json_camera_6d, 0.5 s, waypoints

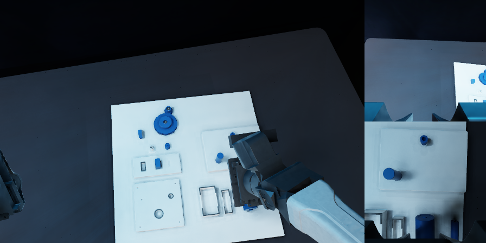R 153 170 723, -5 9 99, 99 -14 6, 46. L -288 104 522, -19 -41 89, 97 -21 11, 31. Camera 769, 0 -42 -91
{"right": {"position": [0.153, 0.170, 0.723], "rotation": [-0.148, -0.986, 0.079, 0.988, -0.143, 0.063], "gripper": 0.046}, "left": {"position": [-0.288, 0.104, 0.522], "rotation": [-0.140, -0.887, -0.441, 0.972, -0.208, 0.110], "gripper": 0.031}}

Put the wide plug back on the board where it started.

{"right": {"position": [0.142, 0.152, 0.690], "rotation": [-0.143, -0.987, 0.080, 0.989, -0.138, 0.059], "gripper": 0.046}, "left": {"position": [-0.288, 0.104, 0.522], "rotation": [-0.140, -0.887, -0.441, 0.972, -0.208, 0.110], "gripper": 0.031}}
